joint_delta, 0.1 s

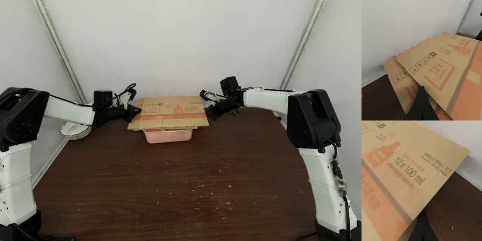R joints 22 133 109 -26 -19 -21, 535 -128 90, 44 53 -72, 76 -65 0, 0. L joints -12 119 71 24 26 12, 534 207 111, 71 -60 -37, -65 -76 0, 0. Camera -113 -14 582, 77 2 -64, 2 -100 0

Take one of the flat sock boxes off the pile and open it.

R502511568428478467500 L501503504490511499500
